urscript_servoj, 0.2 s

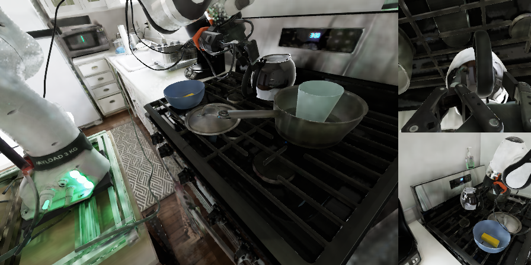R joints -16 3 6 -141 -19 174 21, 589 -81 174, 48 -11 -87, 20 98 -1, 56. Camera 157 -472 356, 36 70 -62, 83 -55 -13
servoj([-0.2841, 0.0562, 0.1113, -2.4692, -0.3307, 3.0452, 0.3640])
rq_move(94)

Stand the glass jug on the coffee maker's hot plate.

servoj([-0.2608, 0.1494, 0.0758, -2.4084, -0.4066, 3.0869, 0.4280])
rq_move(93)
